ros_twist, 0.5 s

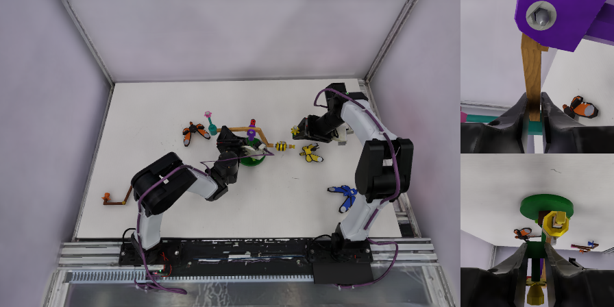R 376 -198 127, 11 38 -92, -99 11 -7, 19. L 392 51 145, 99 -16 -3, -7 -27 -96, 12. Camera -150 17 968, 48 2 -88, -1 -100 -3

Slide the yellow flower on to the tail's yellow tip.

right_twist: {linear: {x: 0.000, y: -0.003, z: -0.031}, angular: {x: -0.01, y: 0.01, z: 0.01}}
right_gripper: {position: 0.000}
left_twist: {linear: {x: -0.001, y: -0.001, z: 0.000}, angular: {x: 0.00, y: -0.01, z: 0.00}}
left_gripper: {position: 0.000}
